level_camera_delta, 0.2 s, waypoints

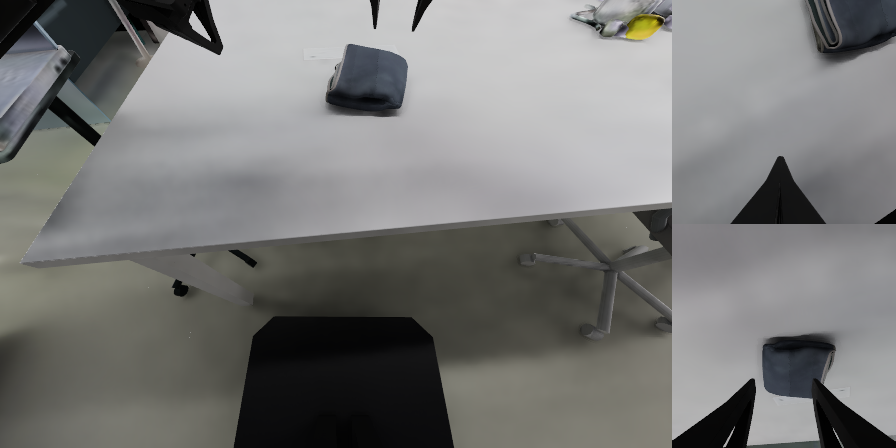R 76 105 361, 4 98 21, -98 1 17, 46. L -172 139 372, 21 87 44, 90 0 -44, 0. Base. Camera 306, 0 87 49, 100 0 0

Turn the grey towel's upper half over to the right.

R500500500500500500499 L500501500500501500500 B529509494
